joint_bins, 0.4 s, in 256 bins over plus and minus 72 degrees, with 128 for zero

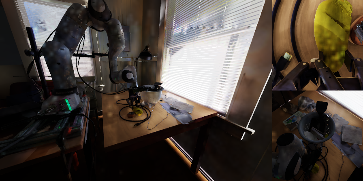R joints 10 32 -15 -141 -31 174 -72, 447 -46 32, 3 -18 -98, -98 -17 1, 39. Camera 171 -675 387, 40 87 -28, 91 -42 0

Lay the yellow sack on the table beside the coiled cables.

129 132 127 129 128 131 130 153
